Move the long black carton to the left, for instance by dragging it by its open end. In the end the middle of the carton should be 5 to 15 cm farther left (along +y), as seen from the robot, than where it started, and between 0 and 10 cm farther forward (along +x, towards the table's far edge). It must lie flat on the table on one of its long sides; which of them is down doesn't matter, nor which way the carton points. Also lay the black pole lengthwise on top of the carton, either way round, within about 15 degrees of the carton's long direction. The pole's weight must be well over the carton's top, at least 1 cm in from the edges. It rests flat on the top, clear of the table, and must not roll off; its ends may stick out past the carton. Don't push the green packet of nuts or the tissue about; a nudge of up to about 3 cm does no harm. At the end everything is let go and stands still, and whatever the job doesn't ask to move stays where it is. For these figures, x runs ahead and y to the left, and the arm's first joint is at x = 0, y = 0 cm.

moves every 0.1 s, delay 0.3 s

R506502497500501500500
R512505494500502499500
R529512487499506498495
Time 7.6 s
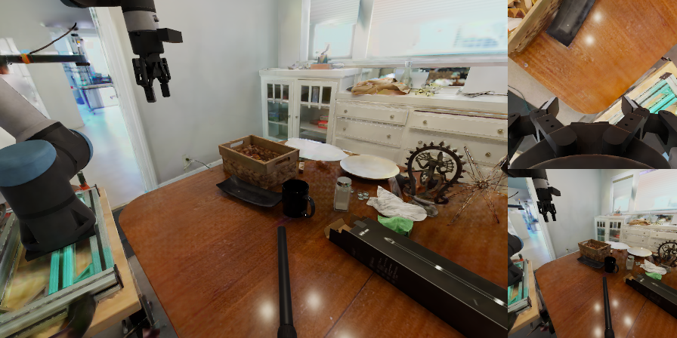C526 R432526418500600499491499400085

R541517481498508497495
R556524474497512497491
R561527471497513496495
R566530469498514496491
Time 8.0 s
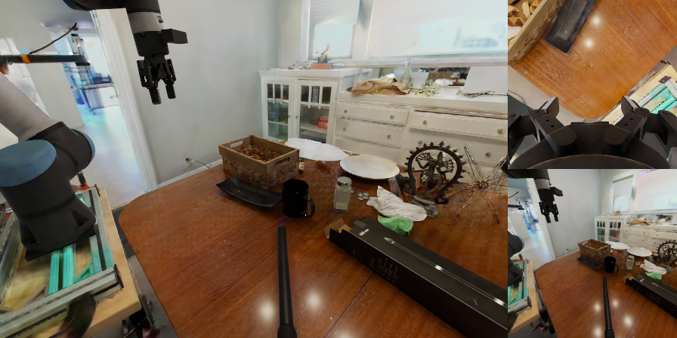C526 R438528416502600498486499401082

R565530469498513496495
R565530468498513496491
R565529469497514496495
R566528468497514496491
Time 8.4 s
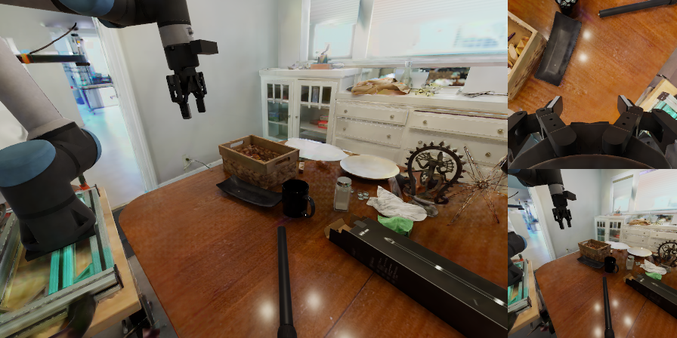C526 R460536405507600495471497404072

R566528469497514496495
R566529469498513495491
R566530469498513495495
R565533469498514495491
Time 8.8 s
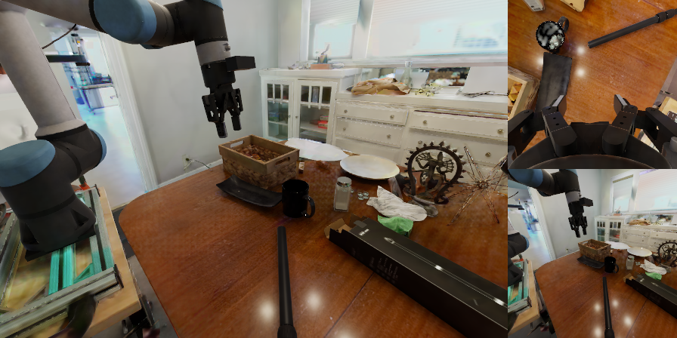C526 R484546394512599490455496411063

R564534469497514496495
R562537470497513496492
R562538470497512496500
R560541471498512496492
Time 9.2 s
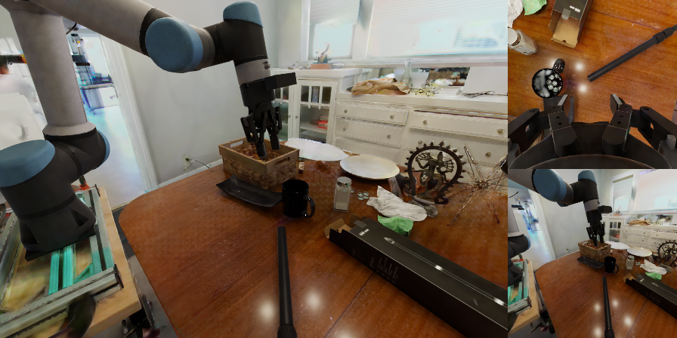C526 R508556383516597485441497419053

R560542471498513496495
R553541474498511497493
R548538476498510497500
R532528483499507498500
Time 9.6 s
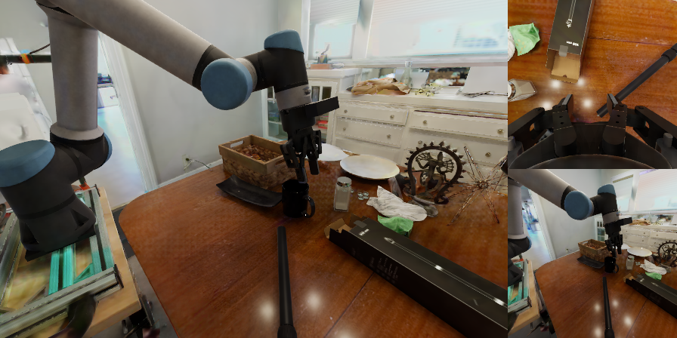C526 R530569372519596479429498430044

R522519488500505499500
R508510495
R503506497
R498503499
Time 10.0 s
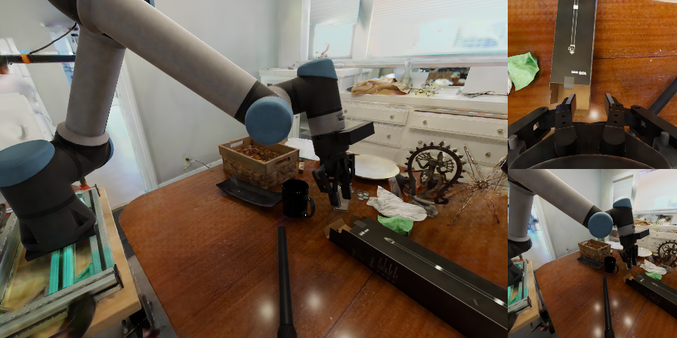C526 R546581364520595475422500438039

R498503499
R498503499
R499503500
R499502500
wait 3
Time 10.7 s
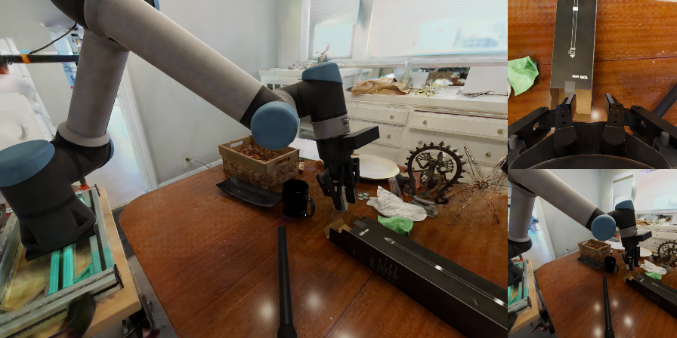C526 R547582363520595475421500439039

hold
R499506500502500501500
R498511500504501503500
R496525501509501507500
R496535502512501510500
R497539501511501509500
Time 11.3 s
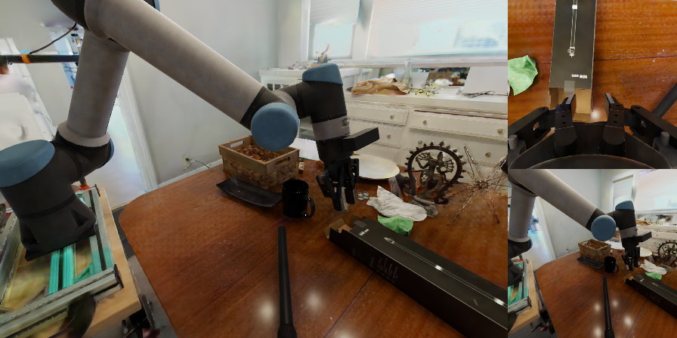C526 R547583363519595476421500439039

R499534501508501506500
R500530500504500503500
R501529500
R501524499
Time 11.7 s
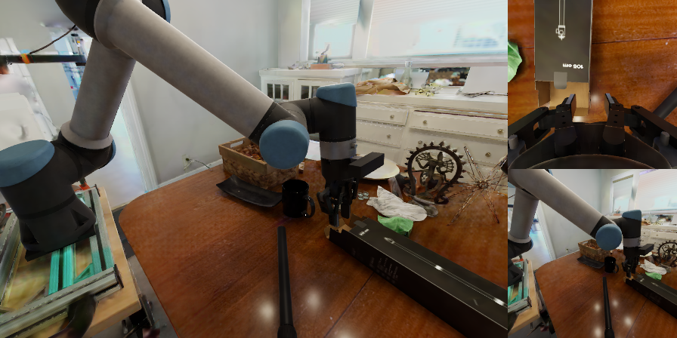C526 R545595364509599488420500440039

R501519499
R501508499500500499460
R501502500500500500460
R500498500500500500463
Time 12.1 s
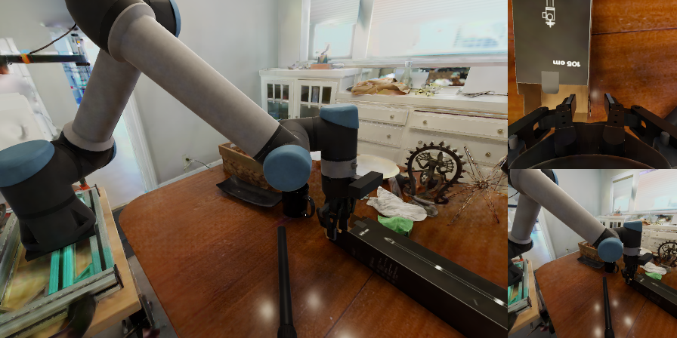C526 R545605364507599491420500440039

R501498500500500500479
R501498500500500499495
R501498500
R501498500
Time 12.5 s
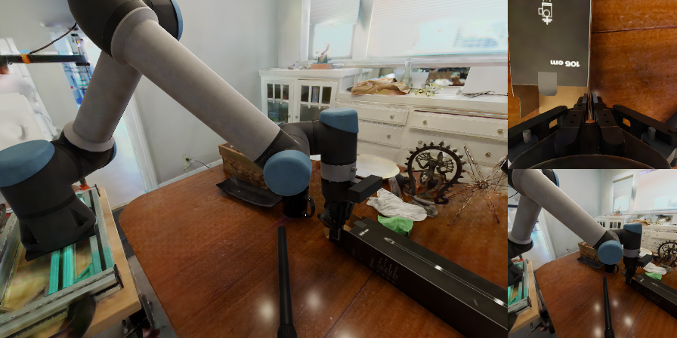C526 R545606364506599491420499440004

R501498500
R501498500
hold
hold
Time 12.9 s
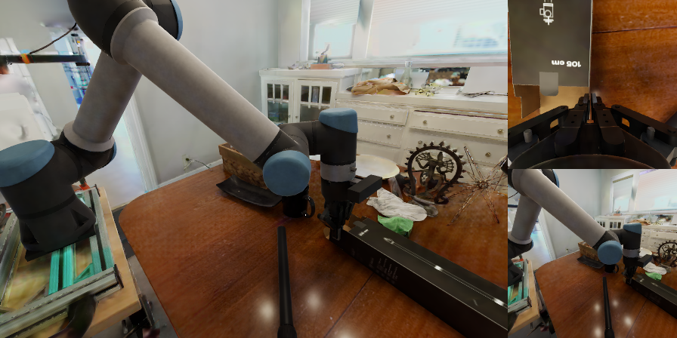C526 R545606364507599491420500440003

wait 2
R502498503
R503498506500502500497
R504497516501504501497
R505497523502505502497
R501499533501505501497
R495502537500504501497
R489504536500503500497
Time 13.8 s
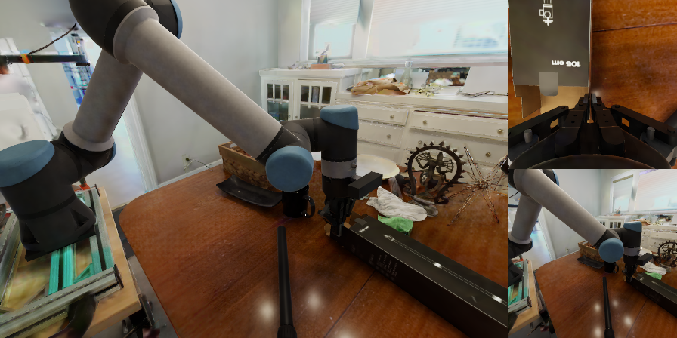C526 R546605367506599491418500443003

R488502531500502501497
R490502521
R493501515
R496501507
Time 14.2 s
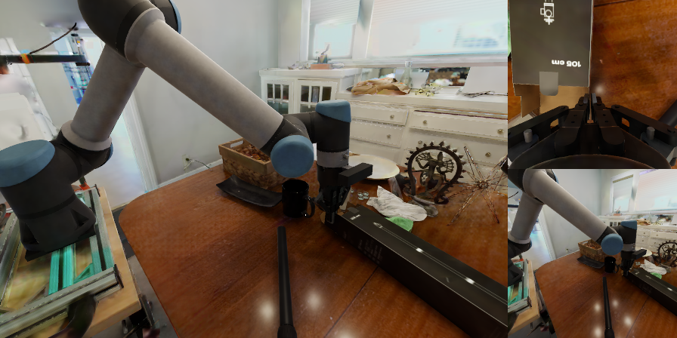C526 R545605379506599492415500447003

R497501504
R498501502
R498501502
R499500501
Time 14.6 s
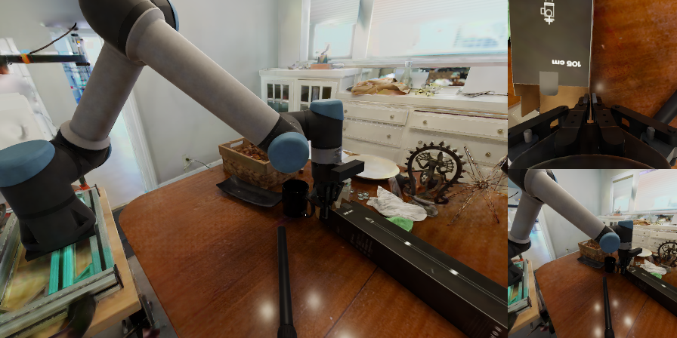C526 R543605383505600491415500447003

R499501501
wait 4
R499502500500500500531
R499503500500500500531
R499496500500500500531
R500489500500500500518
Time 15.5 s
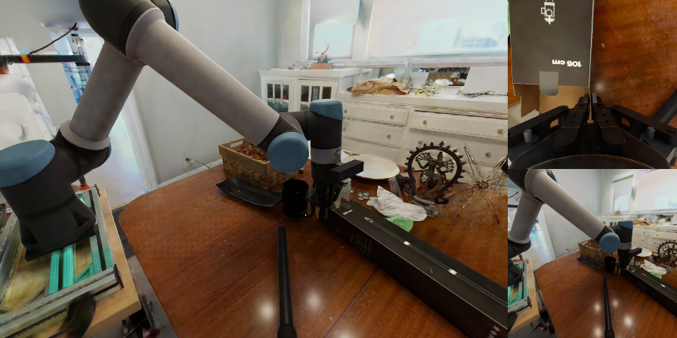C526 R543605383505600491415500447003

R500470500500500500507
R501456500
R492451482499505499507
R483457464498510499506
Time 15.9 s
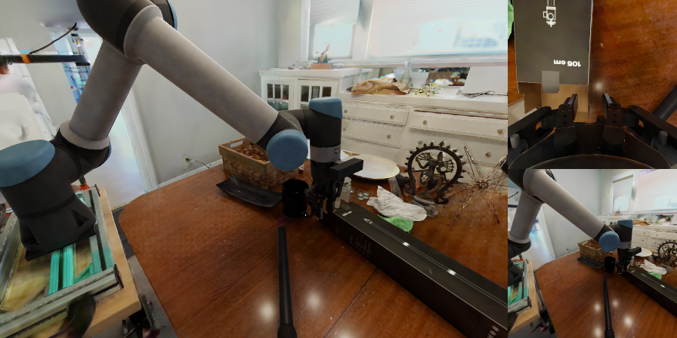C526 R542603383505600491415499447035

R472475444496516499510
R469489437496517499505
R465500432495518498511
R465500431496518498506
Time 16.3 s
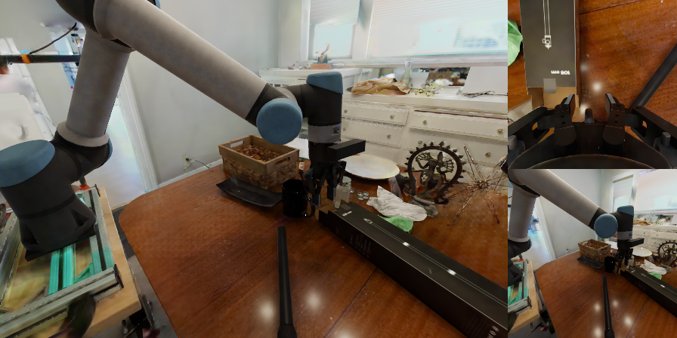C526 R538588376504599489411499454042

R465499431495519498510
R465499431496519499505
R465499431495518499510
R465500431496518499506
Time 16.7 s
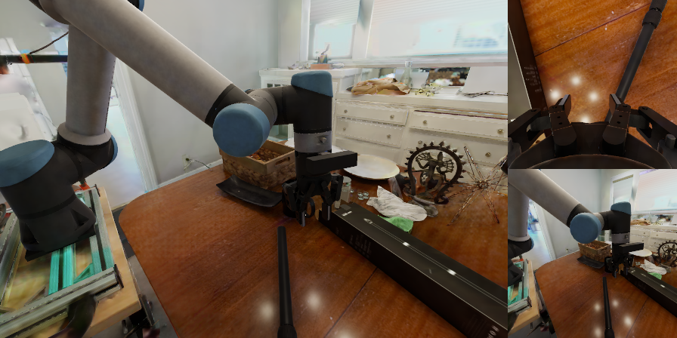C526 R525587353503599483403498474053

R468500438496517499508
R471500445496515499500
R480499461497510499500
R487499473498507499500
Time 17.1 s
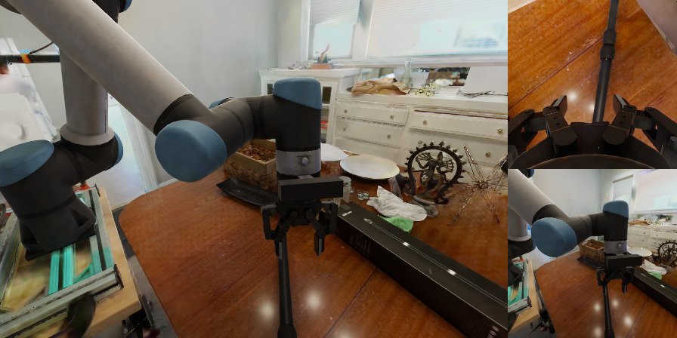C526 R512587330499597477400498497063

R495499487499503499500
R497500494
R499500498
hold
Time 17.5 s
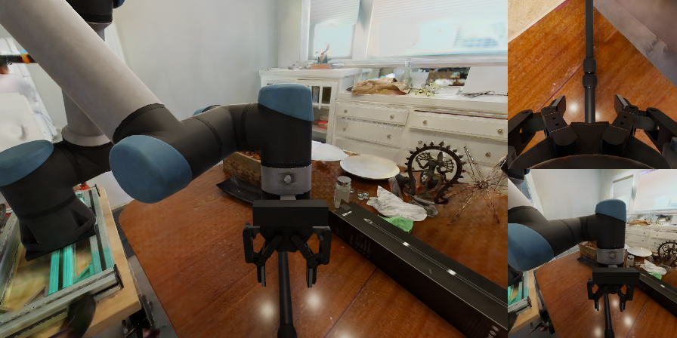C526 R505587317497597475400499509066

R500499498
R500499498
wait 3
R501505497
R501510494
R501525487
R501537483
R500547484
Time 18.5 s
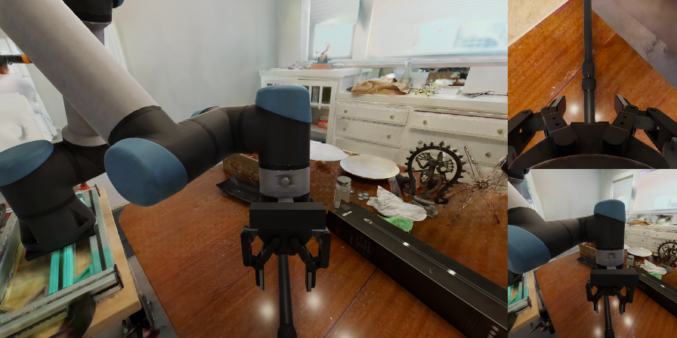C526 R505588315498597474400500510066

R500549488
R499541495
R499534499
R498524501
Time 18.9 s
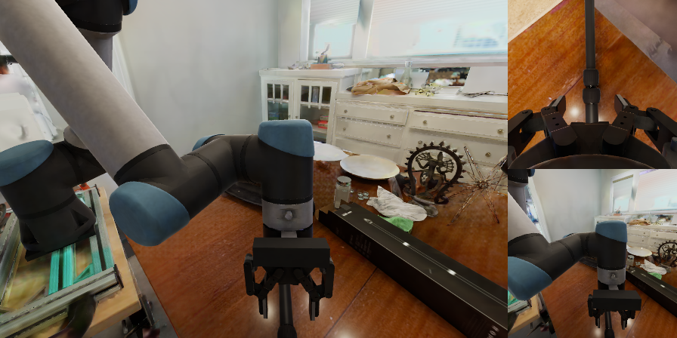C526 R505599310498596473400501510066

R498521501
R498513502
R499508502
R499505502501500501460
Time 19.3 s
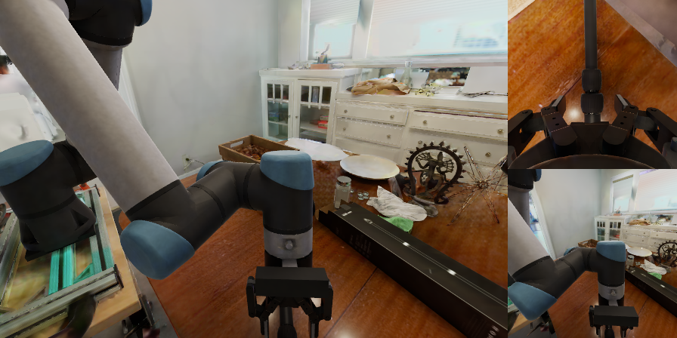C526 R506609309498596473400501510066

R499504502501500501460
R499504502501500501460
R499503502501500501460
R500502501501500500467
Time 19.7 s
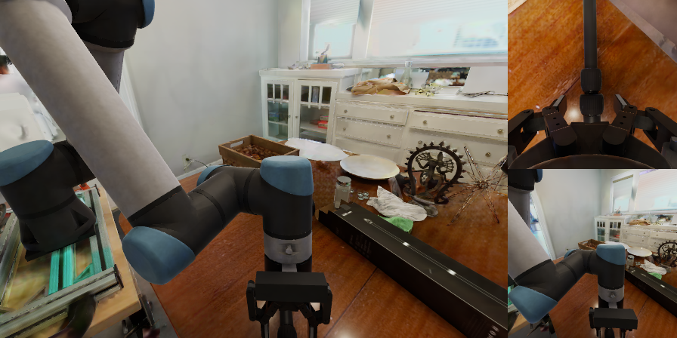C526 R505611309498596474400500510056

R500502501501500500467
R500502501500500500467
R499502501
hold
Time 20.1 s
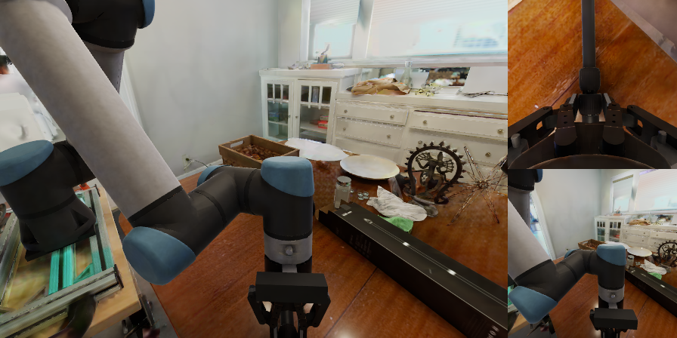C526 R505611309498597474400500510032

R499502501
R499502501
R499502501
hold
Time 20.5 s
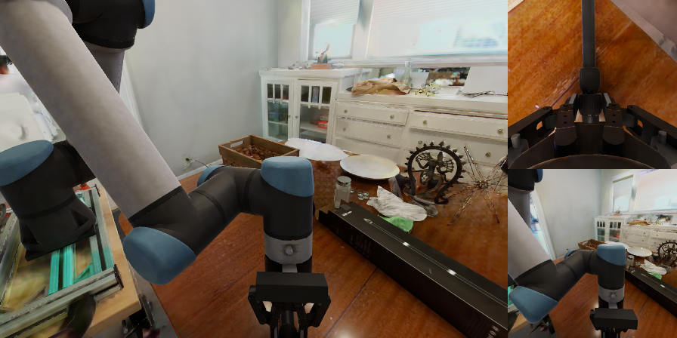C526 R505611309498597474400500510032

R499501501
hold
R499502501
R499502501
R500496501
R501490502
R503473503500499500490
R506459503
R511439504500498499490
R516430506
R532431514500494499490
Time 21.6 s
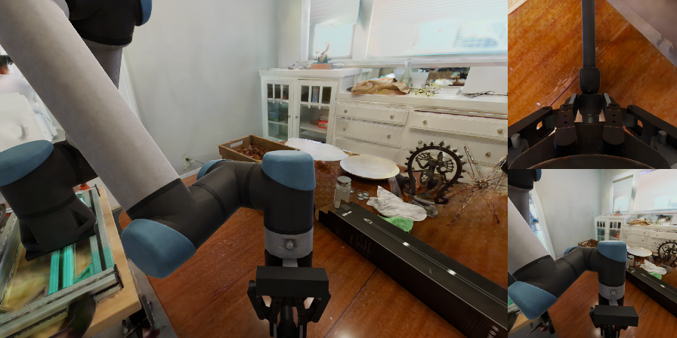C526 R505607310497597475400499509032

R545440521499490499490
R560462529499485499490
R566478533499484499490
R570493535499483499490
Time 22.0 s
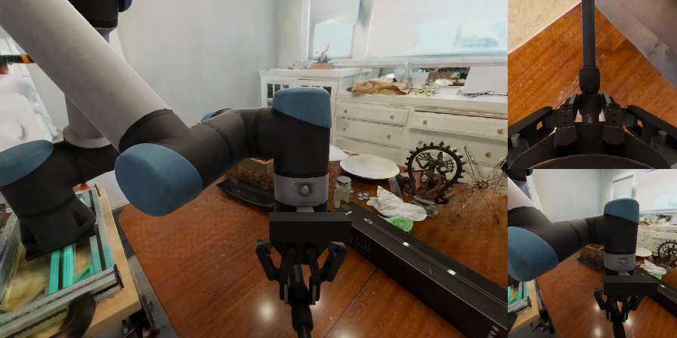C526 R512586313498597475400499505032

R570495536500483499490
R570497536500483499490
R570497536500483500490
R569498536499484500490
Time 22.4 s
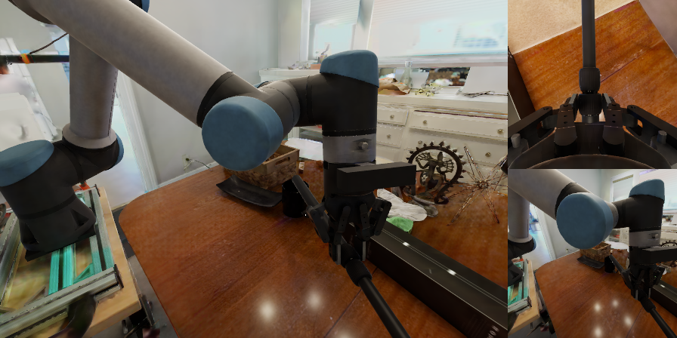C526 R535579324503597475401499485032

R568498536500484500490
R559505531500486499490
R550511526500487499490
R529524516500492499490
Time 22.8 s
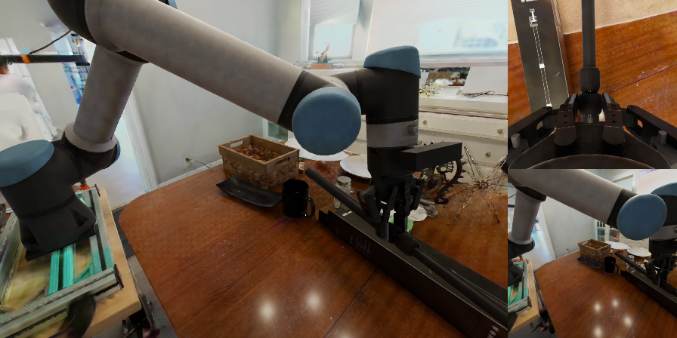C526 R560578336508597476406499466032

R516532509500496500490
R504531503
R503523502
R502514501
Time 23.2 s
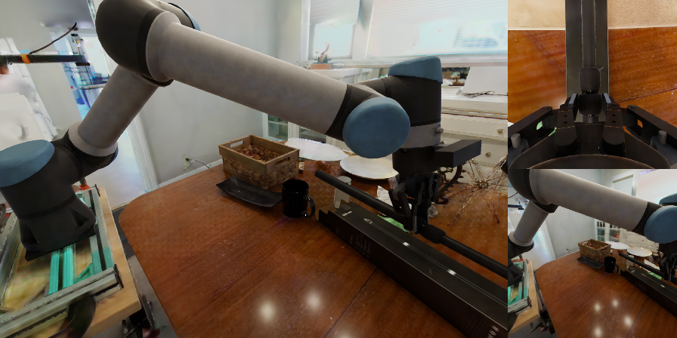C526 R576584344512597478412500453032

R501511501
R501506501
R501502501
hold
